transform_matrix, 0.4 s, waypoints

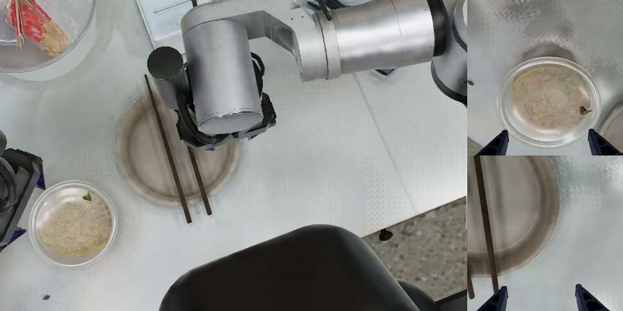R 318 -75 129, 0 0 -100, -7 -100 0, 51. L 322 211 163, 0 -1 -100, 73 -68 1, 60. Camera 137 -8 1063, 17 -6 -98, -36 -93 0
right matrix: 0.998 -0.069 0.001 0.318 -0.069 -0.998 0.000 -0.075 0.001 0.000 -1.000 0.129; gripper: 0.051
left matrix: 0.682 0.731 0.002 0.322 0.731 -0.682 -0.006 0.211 -0.003 0.006 -1.000 0.163; gripper: 0.060

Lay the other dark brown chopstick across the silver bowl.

right matrix: 0.998 -0.068 0.001 0.309 -0.068 -0.998 0.001 -0.090 0.001 -0.001 -1.000 0.139; gripper: 0.060
left matrix: 0.682 0.732 0.003 0.323 0.732 -0.682 -0.006 0.211 -0.002 0.006 -1.000 0.163
